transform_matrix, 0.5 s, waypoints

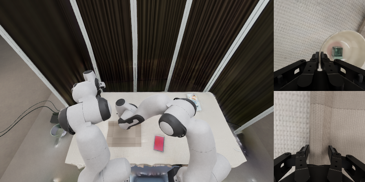R 415 201 33, -1 -2 -100, -100 1 1, 42. L 581 432 147, -13 -6 -99, -91 -39 15, 4. Camera -63 73 1067, 64 2 -77, -1 -100 -3
right matrix: -0.008 -1.000 -0.010 0.415 -1.000 0.008 -0.017 0.201 0.017 0.010 -1.000 0.033; gripper: 0.042
left matrix: 0.397 -0.908 -0.132 0.581 -0.918 -0.392 -0.063 0.432 0.006 0.146 -0.989 0.147; gripper: 0.004

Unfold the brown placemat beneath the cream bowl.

right matrix: -0.007 -1.000 -0.003 0.417 -1.000 0.007 -0.003 0.208 0.003 0.003 -1.000 0.031; gripper: 0.000
left matrix: 0.397 -0.908 -0.132 0.581 -0.918 -0.392 -0.062 0.432 0.005 0.146 -0.989 0.147; gripper: 0.000
